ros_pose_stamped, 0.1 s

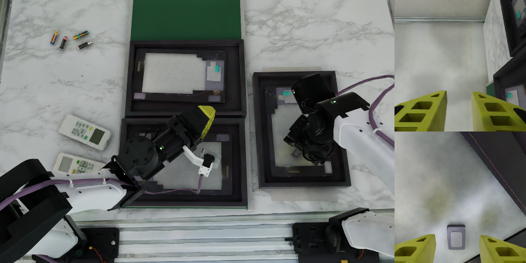R 206 -238 40, 0 1 -100, -68 -74 0, 37. L 259 -18 164, 63 -78 -3, -1 2 -100, 20. Camera -1 -2 856, 30 2 -95, -2 -100 -3
right_pose: {position: {x: 0.2057, y: -0.2376, z: 0.0403}, orientation: {x: -0.932, y: 0.363, z: 0.003, w: 0.002}}
right_gripper: {position: 0.0368}
left_pose: {position: {x: 0.2593, y: -0.0178, z: 0.1644}, orientation: {x: -0.238, y: 0.676, z: -0.657, w: 0.234}}
left_gripper: {position: 0.0198}

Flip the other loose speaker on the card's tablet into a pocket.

right_pose: {position: {x: 0.2058, y: -0.2378, z: 0.0349}, orientation: {x: -0.934, y: 0.357, z: 0.003, w: -0.001}}
right_gripper: {position: 0.0373}
left_pose: {position: {x: 0.2592, y: -0.0176, z: 0.1645}, orientation: {x: -0.237, y: 0.676, z: -0.657, w: 0.234}}
left_gripper: {position: 0.0203}
